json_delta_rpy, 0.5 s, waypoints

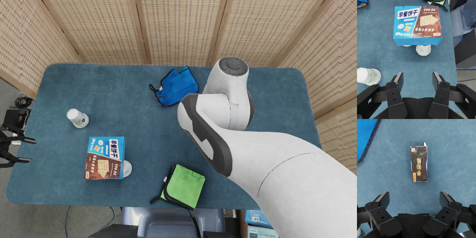R 528 -97 175, -3 6 -100, -43 -90 -4, 85. L 344 482 243, 3 -50 -87, -100 -8 1, 50. Camera 251 -3 873, 36 1 -93, 8 -100 2

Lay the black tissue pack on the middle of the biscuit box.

{"right": {"position": {"x": 13.1, "y": -15.5, "z": -1.5}, "rotation": {"roll": -1.4, "pitch": -1.4, "yaw": 3.9}}, "left": {"position": {"x": 0.1, "y": -2.0, "z": 0.9}, "rotation": {"roll": 0.0, "pitch": -0.4, "yaw": -0.1}}}
